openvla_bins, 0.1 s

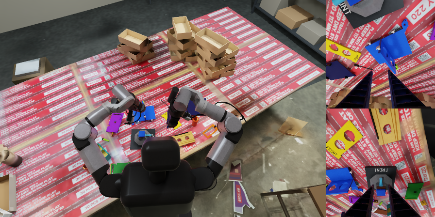R 28 105 1161, -19 55 81, 3 83 -56, 30. L -148 11 1249, 19 32 93, -93 -24 27, 32. Camera 1220, -3 -55 -83

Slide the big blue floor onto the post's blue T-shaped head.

128 128 128 128 128 128 75 129 125 134 128 118 117 80
